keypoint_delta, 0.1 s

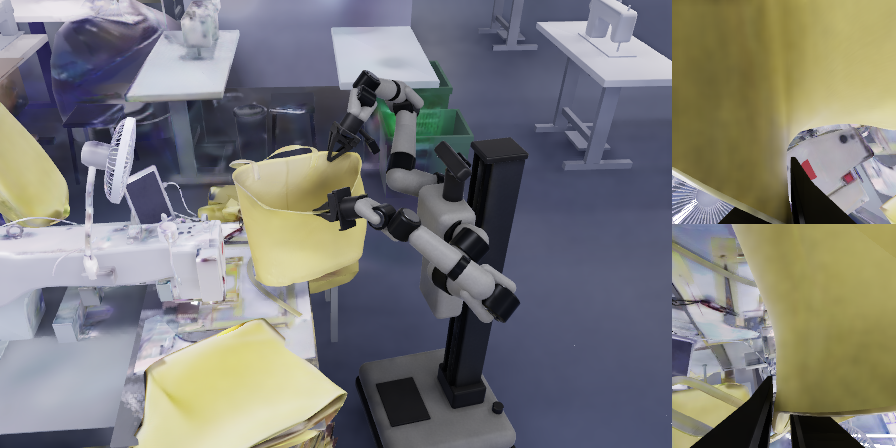R -16 787 1483, -54 79 -29, 22 -21 -95, 10. L -47 834 1276, -82 38 43, 17 88 -45, 6. Base. Camera 1517, 0 56 83, 100 0 0

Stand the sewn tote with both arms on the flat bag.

R517500472503499495497503514 L509500472504496509506507504 B500500500
